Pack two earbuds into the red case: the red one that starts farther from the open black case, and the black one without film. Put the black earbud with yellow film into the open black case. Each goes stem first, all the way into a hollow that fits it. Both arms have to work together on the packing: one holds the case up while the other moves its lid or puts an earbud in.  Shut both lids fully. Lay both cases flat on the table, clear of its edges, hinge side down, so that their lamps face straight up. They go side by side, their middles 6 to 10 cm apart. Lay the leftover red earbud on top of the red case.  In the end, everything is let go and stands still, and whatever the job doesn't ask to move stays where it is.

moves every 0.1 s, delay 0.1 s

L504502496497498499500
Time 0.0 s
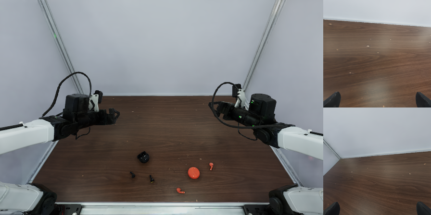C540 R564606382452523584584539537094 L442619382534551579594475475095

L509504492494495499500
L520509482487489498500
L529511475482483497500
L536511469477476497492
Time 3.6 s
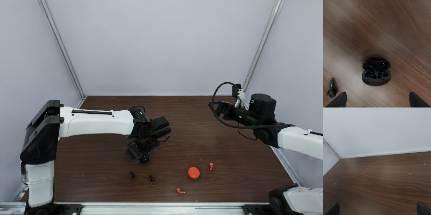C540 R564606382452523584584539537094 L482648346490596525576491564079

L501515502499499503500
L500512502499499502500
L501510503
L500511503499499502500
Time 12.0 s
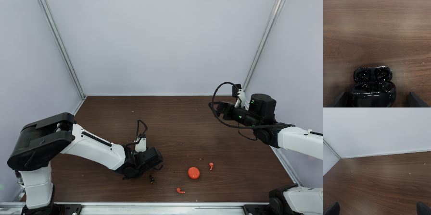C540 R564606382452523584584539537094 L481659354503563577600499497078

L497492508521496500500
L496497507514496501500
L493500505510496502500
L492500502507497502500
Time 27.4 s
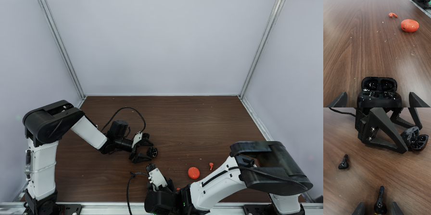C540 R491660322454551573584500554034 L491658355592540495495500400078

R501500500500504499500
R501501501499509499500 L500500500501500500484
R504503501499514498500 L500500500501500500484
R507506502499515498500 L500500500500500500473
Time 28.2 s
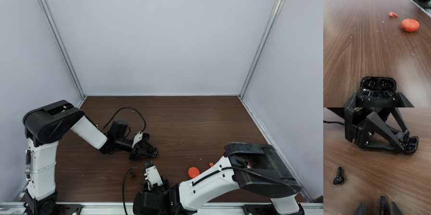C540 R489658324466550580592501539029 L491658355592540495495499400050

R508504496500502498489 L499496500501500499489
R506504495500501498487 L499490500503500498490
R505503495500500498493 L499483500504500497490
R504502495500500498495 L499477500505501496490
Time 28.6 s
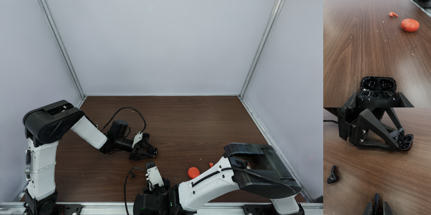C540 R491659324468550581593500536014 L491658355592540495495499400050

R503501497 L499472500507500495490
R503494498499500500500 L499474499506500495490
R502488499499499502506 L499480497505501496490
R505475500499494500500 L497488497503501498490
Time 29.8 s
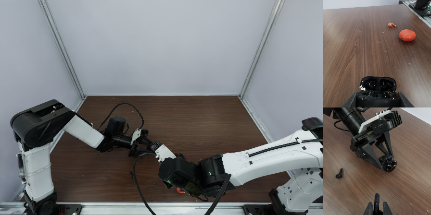C540 R503628328451555568570479568014 L492649354593536496494504400050

R534457508507449463500 L537440474498512478490
R529453508507448464500 L542431473498514475490
R529451506506448465500 L543426474499515473490
R527460504504450466500 L540428480499514474490
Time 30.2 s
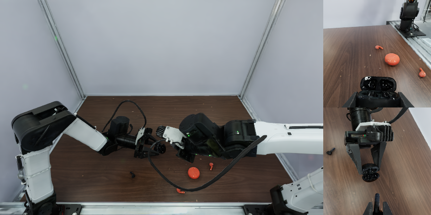C540 R513611336449567554531456584014 L502637346597520485484502401050

R526470501501453467500 L536436483499514476490
R518492496498461471500 L525457489497511484490
R512508493495468475500 L517474493496508490490
R507516489493477483500 L509487497497504494490
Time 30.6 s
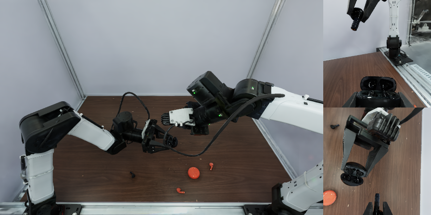C540 R519598342454579541489449585014 L512619340596499472473507404050

R502511490494484491500 L507493501498502496490
R500504492495490498500 L506499502498501498490
R498499494496493502500 L506501504
R496496495497494503500 L506501504
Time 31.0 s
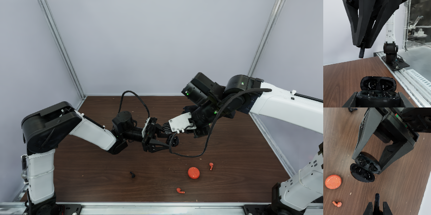C540 R521603340462586533471455585014 L512616339595496470470506405050

R495495496497495504500 L506501504
R495495497497495504500 L505501504
R495495497497495504500 L503501502
R495496497498496504500 L502499501
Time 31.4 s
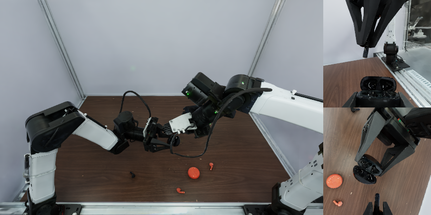C540 R521602340461587531470456584014 L513617339595495469470505405050

R496497497498497503500 L501499501
R496498498499498503500
R497498499
R498497501
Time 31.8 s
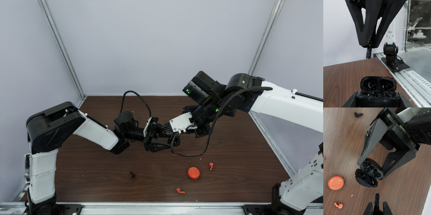C540 R520602339458587528468457585014 L513617339595494469469505405050

R499498501
R500498501
hold
hold
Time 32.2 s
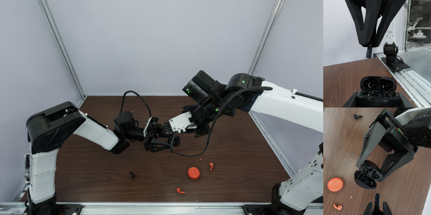C540 R520602339457586528468457584014 L513617339595495469469505405050

hold
hold
R502500500
R502501500
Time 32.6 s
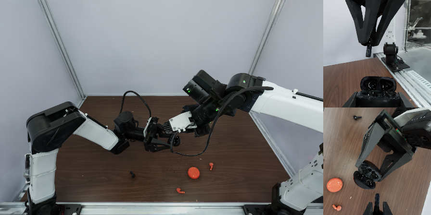C540 R520601339456585528468456584014 L513617339595495469469505405050

R501502500
R501503501
R501503501
R501503500
R501503500
R501502500
hold
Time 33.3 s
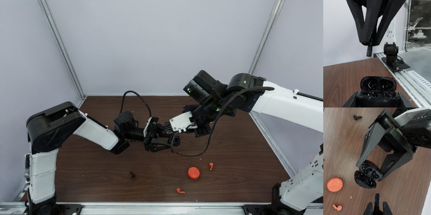C540 R520601339457586528468456584014 L514617339595494469470505405050

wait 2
R498502500
R496503500500500499500
R492506501499499498500
R488509501499499497500
R486512502498499496500
R484513503498499496500
R485510502498499497500
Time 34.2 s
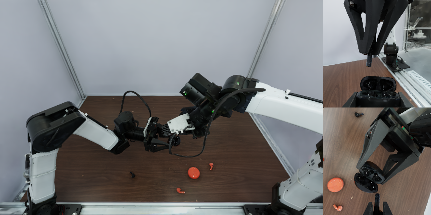C540 R519605340460588527467459585014 L514617339595494469470505405050

R487508502
R489505501499499499500
R489505500499499499500
R489505501499499498500
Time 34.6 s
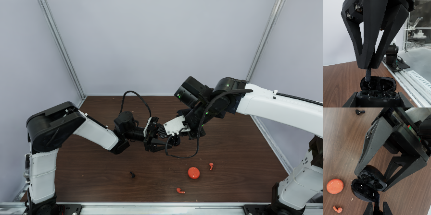C540 R517608340462589525466461586014 L514617339595494469470505405050

R490504501
R490503501
R491503500499499499500
R492503500
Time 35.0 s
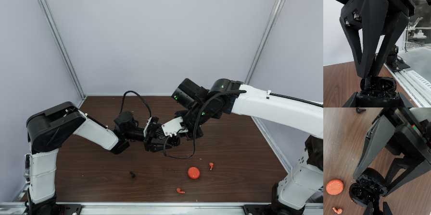C540 R516610341464590524465463586014 L514617339595495469470505405050

R491503500
R492501500
R492500500
R492499500
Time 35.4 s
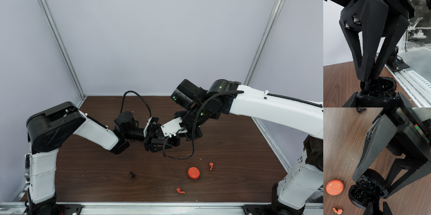C540 R516611341465591524465464586014 L514617339595495469470505405050

R492499500
R492499500
R494500499
R496499498
R498498498
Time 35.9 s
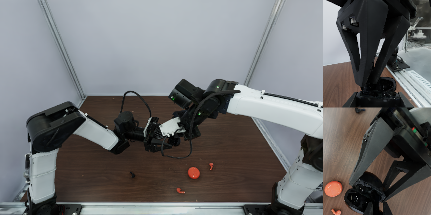C540 R515612342465591524465464586014 L514617339595495469470505405050

R499498498
hold
hold
hold
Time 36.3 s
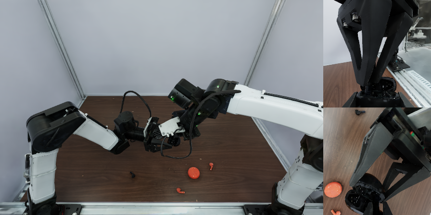C540 R514611341464590524464463586014 L514617339595495469470505405050

R500502499
R499502498
R497504498499499498500
R496506497
R495508498
R496509498499499497500
R497507499
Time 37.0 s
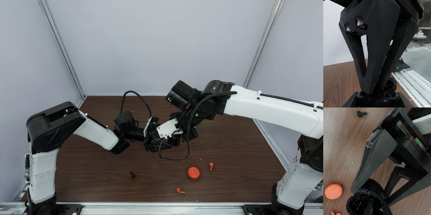C540 R512612340465591523463464586014 L514617339595495469470505405050

R497507501
R499504501
hold
hold
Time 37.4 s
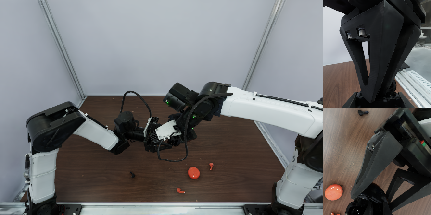C540 R512614340466591522462465586014 L514617339595495469470505405050

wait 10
R500501500499500500514
hold
hold
R501500500500500499490 L500498500
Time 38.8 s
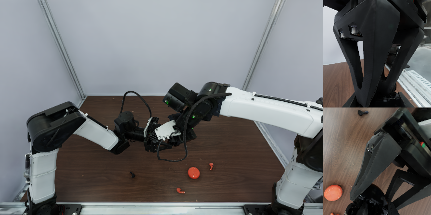C540 R511614341466591522462465586026 L514617339595495470470504405050

R501500500500500499489 L500498500
R501500500500500500492 L500498499
R502501499 L500498499
R502501499 L500498499
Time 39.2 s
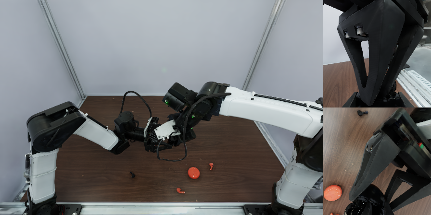C540 R511614341466591522462465586017 L514617340595495470470504405050

R502501499 L500498500
R502501499 L500498500
R502501499 L500498500
R502501499 L500498500
R502501499 L500498500
L500498500
R501500499 L500498500
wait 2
R502498499 L500498500
R503496498
R507487496501500503500
R511478493503500505500
R513473492506494505500
R512469492509488505500
R508478494512478499500
R506490495515469494500 L500502500
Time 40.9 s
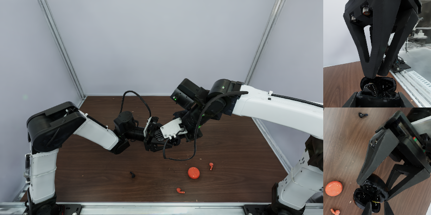C540 R515608339461589525460459582016 L514616340595494470470506405050

R503498496517463490518 L500502500
R504502496519459488518 L500502500
R503499496520458488529 L500502500
R502497496520457489518 L500502500
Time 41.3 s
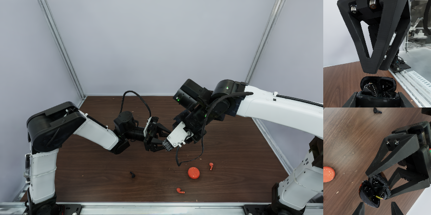C540 R517609338462589524433456560036 L514616340595494470470506405050

R501494497518463491518 L500502500
R501494498516469493507
R501493499511479496505
R500493500508487498500
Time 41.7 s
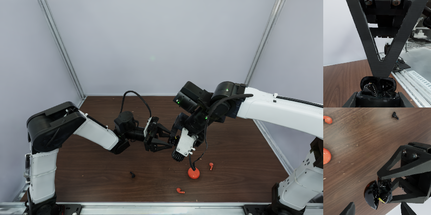C540 R517610337463590523414457529057 L514617340595495470470505405050

R499491501505492500500
R499491501504495501500
R499491501503497501500
R499492501503498501500
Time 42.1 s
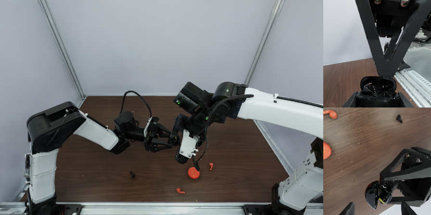C540 R517610336463590523411459521057 L514617340595495470470505405050

R499492501503499502500
R499492501502499502500
R498493501
R498496501
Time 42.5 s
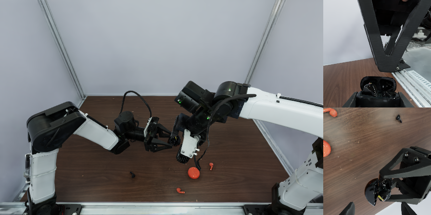C540 R518609336462589524411458519057 L514617340595495470470505405050

R497498501
R497498501
R497498501
R498498501
hold
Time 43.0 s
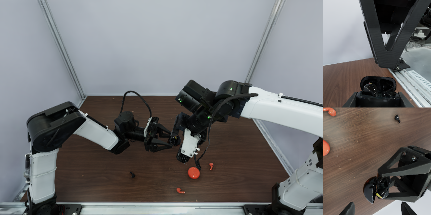C540 R517608336462589525412457518057 L514617340595495470470505405050

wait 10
R497506502
R496511504
R492521506499501501500
R491530508498502501500
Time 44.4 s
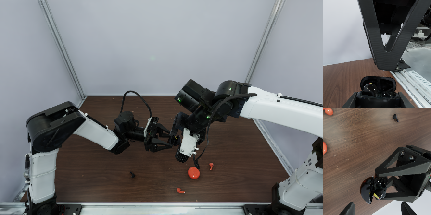C540 R516608337460588526412455518057 L514617340595495470470505405050

R492535508497502500500
R492534509497502499500
R492523507497502500500
R493513505497502501500
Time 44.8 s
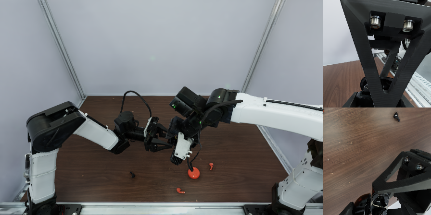C540 R513615339461588525412456518058 L514617340595495470470505405050

R494507504497502501500
R493503503498502501500
R494498503498502502500
R494493502498502502500
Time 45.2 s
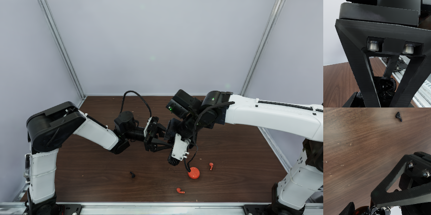C540 R511618340462589524411458519058 L514617340595495470470505405050

R496488503499502503500
R496486502499502503500
R496484502499501503500 L500503500
R495483502499501503500 L500504500
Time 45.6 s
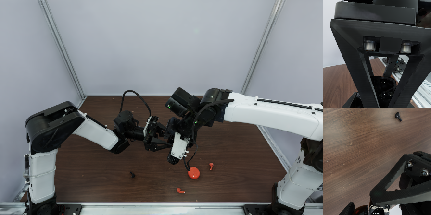C540 R511616340463590524411458519058 L514616340595494470470506405050

R495483501499501503500 L500505500
R495484501499501504500 L500505500
R497485499499501503500 L500505500
R501487497 L500504500
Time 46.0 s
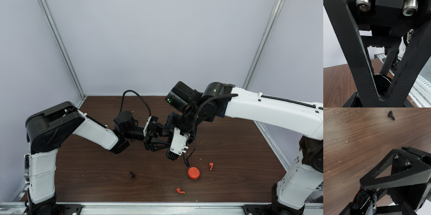C540 R510611340461588525412456519058 L514616340595494470470506405050

R508487494497501500500 L500504500
R512485492497501499500 L500504500
R513487492497501499500 L500504500
R513490492497501499500 L500503500
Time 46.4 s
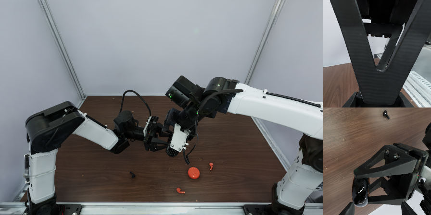C540 R510606340459588526413454518058 L514616340595494470470506405050

R512494492497501499500 L500503500
R511495493497501499500 L500503500
R509494494 L500502500
R508493494 L500502500
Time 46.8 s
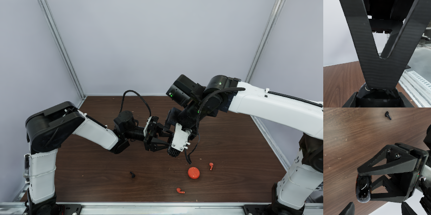C540 R511606340461588525412456519058 L514616340595494470470505405050

R508494494 L500502499
R508495494 L500502500
R507495495 L500502500
R505496496 L500502500
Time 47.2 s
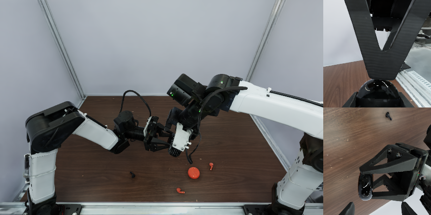C540 R512605339461589525412456520058 L514616340595494470470505405050

R503499498 L500502500
L500502500
R500502501
R500502501
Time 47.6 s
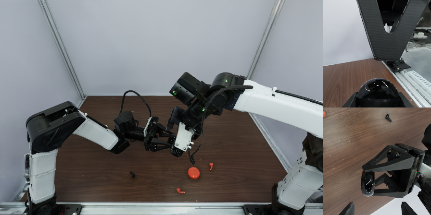C540 R513604338460589524413456520058 L514617340595495470470505405050

R500502501
R500502501
R500502501
hold
R499502501
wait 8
R502503499498503501500 L496503502499497502490
R505504497497506503500 L492507503498495504490
R514509492491513507500 L482517508495488511490
R522509488487520511500 L474521514493482517490
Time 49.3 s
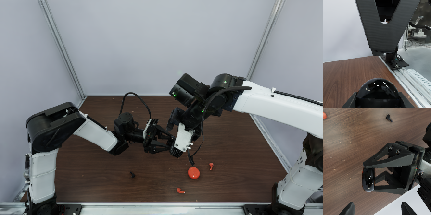C540 R514606338461589523413456523058 L512620339596497471471501404050

R529508487482529517507 L463524521492474524490
R530507488480535520507 L457526528492469529490
R528516492477539521510 L454534528490468534490
R525523494476541520505 L452543525488468539490
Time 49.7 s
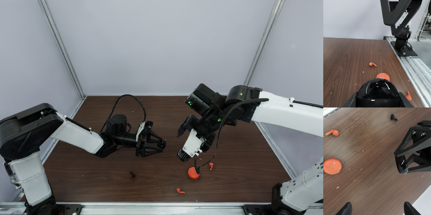C540 R524612333458589519427454551065 L502627342598516491492490401050

R523531497475542519508 L450550522486468542490
R521534499475543519505 L446552519485469545490
R520538499476543519505 L444550517486470546490
R519540499476543520500 L444543517487472546490
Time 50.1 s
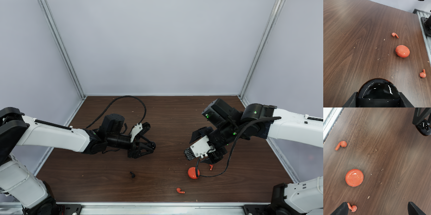C540 R535625331454587517462463585074 L490639347585552513526481405050

R516542498478541520500 L451533518491476541490
R513543498479540520500 L457528515493480535490
R504539500484532518500 L468529510495486526490
R498535503487526516500 L476533506495490519490
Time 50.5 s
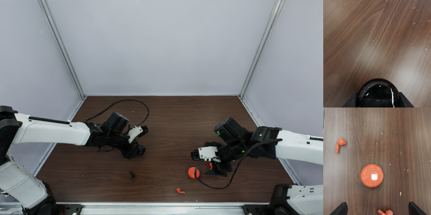C540 R545642328451585517502481598075 L477650352556580522551489415050

R490523507493517513500 L486526504497494511490
R487515509497510510500 L494517506500496505490
R487505509500505508500 L498508505501497501490
R490500507501503506500 L500504505502497500490
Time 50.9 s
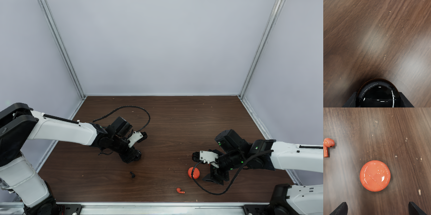C540 R545651328447583519521491597075 L472660352544588521556492417050

R493498504501501505500 L500501504
R496499502501501503500 L500500503
R497500501 L500500503
L500500502
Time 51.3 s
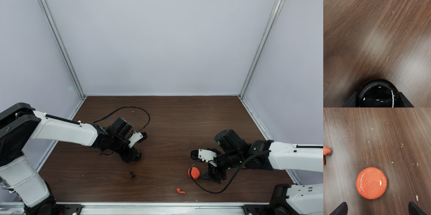C540 R543651329445581521523491597075 L472660353544587523557493418050

hold
hold
hold
hold
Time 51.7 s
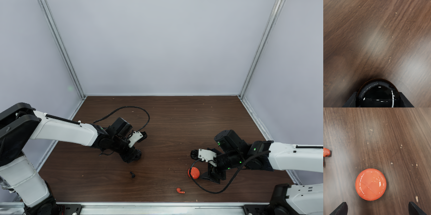C540 R543651330444580521523491597075 L472660353543587524558493419050

hold
hold
R500499500500495499500 L500500499500501500504
R500497500500491498500
R499491501502478496500 L500500500500501500515
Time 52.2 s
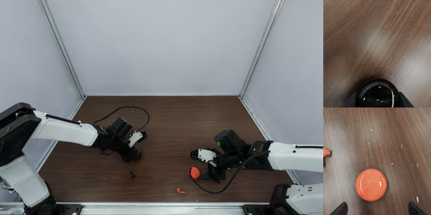C540 R543652329444580520522492597075 L472660353543587524558494419050

R498483504504468494500 L500500500500501500515
R495476505506458494500 L500500499500500500522
R496477501506453493500 L500500499499500500511
R498493494504457493500 L498497498499500500507
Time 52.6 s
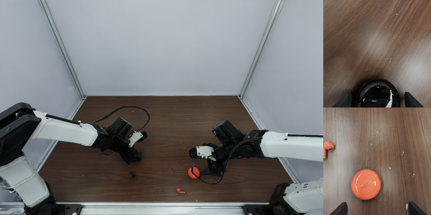C540 R542648333445583510499488599075 L472660353543587524558494419070

R499506489501464494500 L497494498
R497519486498474494500 L494484496
R493522487496482495500 L491475494
R489518491496488496500 L490468493
